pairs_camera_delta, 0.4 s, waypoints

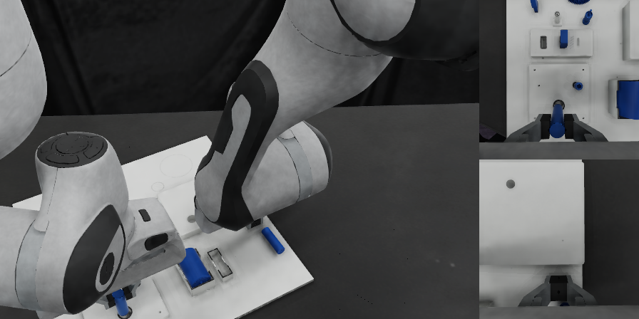R 23 103 880, 0 71 70, 88 -34 34, 0. L -169 190 720, 0 71 70, 88 -34 34, 16. Camera 706, 0 -71 -70

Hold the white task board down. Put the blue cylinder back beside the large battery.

R: position x=+21 y=-26 z=-8 rotation rx=+0.0 ry=+0.1 rz=+0.1 grip=+41 | L: position x=+3 y=-12 z=-6 rotation rx=-0.1 ry=+0.1 rz=-0.1 grip=-5
